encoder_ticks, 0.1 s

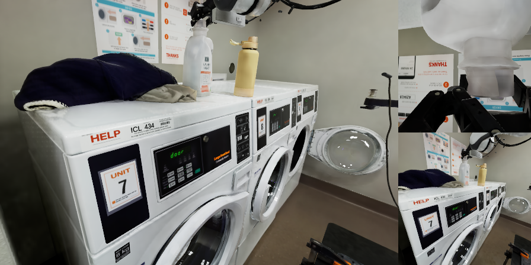R joints -11 14 -5 -80 -1 159 0, 798 -225 288, 86 -25 -45, 28 96 0, 52. Camera 207 445 136, 60 -73 -34, -76 -65 6
1921,2209,1990,1132,2039,3857,2051,52

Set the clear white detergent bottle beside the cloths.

1922,2207,1988,1125,2038,3855,2055,12
